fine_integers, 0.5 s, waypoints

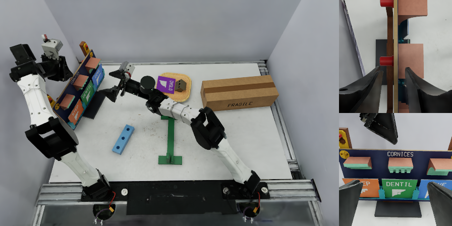R 405 282 271, 27 92 27, 96 -28 -1, 89. L 455 464 280, 77 -23 -59, -28 -96 0, 33. Camera -161 5 959, 51 1 -86, -1 -100 -2
40532,28205,27093,-11843,-8828,-15511,8914,45528,46412,28000,26663,-3857,13477,3342

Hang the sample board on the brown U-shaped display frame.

40536,28210,27096,-11842,-8825,-15513,8940,44989,46234,28787,26526,-3920,13624,3372
